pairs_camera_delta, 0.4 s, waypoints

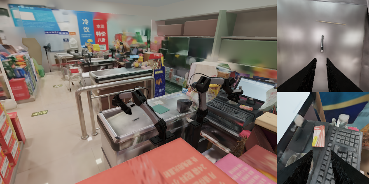R 936 79 1365, 64 76 -6, -64 49 -59, 47. L -84 220 1490, 50 64 58, 54 30 -79, 27. Camera 836, 0 -93 -37

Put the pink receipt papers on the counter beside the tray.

R: position x=+40 y=+34 z=-15 rotation rx=+1.9 ry=+1.3 rz=+0.3 grip=+19 | L: position x=+0 y=+0 z=+0 rotation rx=-0.1 ry=+0.0 rz=-0.1 grip=+1
